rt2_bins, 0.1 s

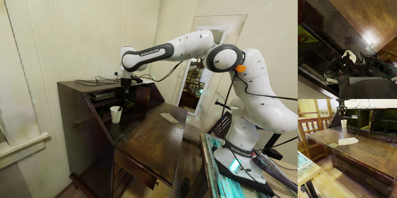R 714 50 175, -5 -5 -100, -66 76 -1, 45. Camera 354 587 435, 31 -89 -32, -91 -38 17

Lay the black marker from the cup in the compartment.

0 128 128 128 129 128 128 126
